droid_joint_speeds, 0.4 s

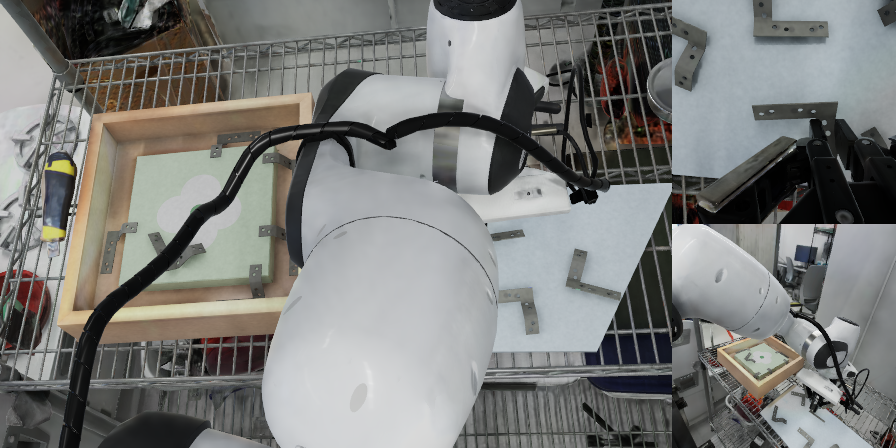R joints -26 63 15 -64 -18 120 -17, 702 -216 56, -12 0 -99, -14 99 1, 15. Camera 295 -207 866, 44 17 -88, 6 -98 -16

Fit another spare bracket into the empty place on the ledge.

[0.06, -0.29, 0.04, -0.45, -0.01, 0.21, 0.21, 1.00]
